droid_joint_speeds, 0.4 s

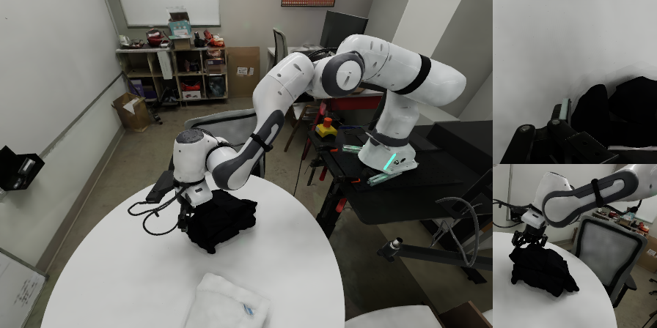R joints -2 74 22 -60 -27 140 -146, 783 165 69, 17 7 -98, -19 -98 -10, 81. Camera 641 609 694, -10 -76 -65, -99 12 1

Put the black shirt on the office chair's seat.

[0.02, 0.06, 0.00, 0.07, 0.00, 0.00, -0.01, 0.09]
